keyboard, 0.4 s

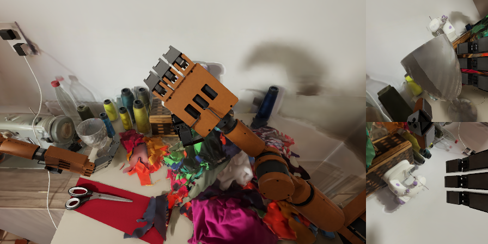R -29 318 421, -6 66 75, -1 75 -66, 58, tips -133 -50 134, -159 -116 132, -135 -143 130, -112 -169 117. L -402 588 484, -7 -7 100, 96 -26 5, 88, tips -130 51 136, -181 149 124, -156 178 123, -128 201 112. Base. Camera 679, 0 70 71, 100 1 0

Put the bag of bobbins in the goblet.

R> x1 L> a4 s1 z13 thumb 0 -4 3 index -12 10 -5 middle -12 11 -5 ring -11 11 -5
